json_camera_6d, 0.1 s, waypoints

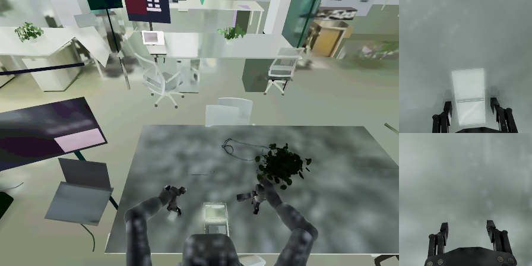R 372 513 1305, -2 71 71, 1 -71 71, 62. L -175 550 1329, -3 70 71, 89 35 -31, 62. Camera 1358, 2 -70 -71
{"right": {"position": [0.372, 0.513, 1.305], "rotation": [-1.000, -0.023, -0.004, 0.013, -0.708, 0.706], "gripper": 0.062}, "left": {"position": [-0.175, 0.550, 1.329], "rotation": [0.462, -0.625, 0.630, 0.887, 0.346, -0.307], "gripper": 0.062}}

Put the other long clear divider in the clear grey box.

{"right": {"position": [0.373, 0.512, 1.304], "rotation": [-1.000, -0.020, -0.015, 0.004, -0.710, 0.704], "gripper": 0.063}, "left": {"position": [-0.177, 0.556, 1.335], "rotation": [0.455, -0.627, 0.632, 0.890, 0.340, -0.303], "gripper": 0.063}}
